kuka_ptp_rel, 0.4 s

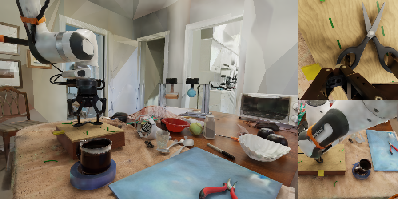R joints -11 5 37 -147 -14 150 148, 396 195 82, 0 -4 -100, 94 -34 2, 61. Camera 166 -401 233, 68 73 -9, 74 -68 3

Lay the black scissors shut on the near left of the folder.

PTP_REL {A1 0.10, A2 0.58, A3 -0.23, A4 0.18, A5 -0.81, A6 0.24, A7 0.58}
GRIP(60.8)
